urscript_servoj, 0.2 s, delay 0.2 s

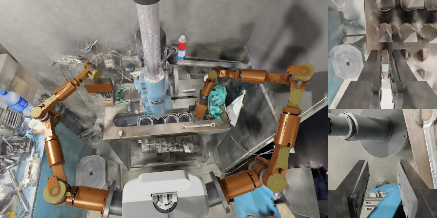R joints 30 55 -27 -91 150 71 -21, 357 -201 157, -39 26 -88, 85 -26 -45, 20. L joints 0 56 -19 -70 -92 98 -50, 621 349 81, 0 0 -100, 0 -100 0, 5. Camera -84 -1 1084, 49 -3 -87, -8 -100 -1
servoj([0.5224, 0.9558, -0.4673, -1.5933, 2.6168, 1.2447, -0.3670]) # right
rq_move(195) # right
servoj([0.0006, 0.9765, -0.3256, -1.2291, -1.6074, 1.7113, -0.8683]) # left
rq_move(241) # left

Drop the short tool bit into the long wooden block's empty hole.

servoj([0.5233, 0.9590, -0.4643, -1.5939, 2.6159, 1.2423, -0.3690]) # right
servoj([0.0058, 0.9747, -0.3255, -1.2352, -1.6036, 1.7045, -0.8759]) # left
rq_move(255) # left
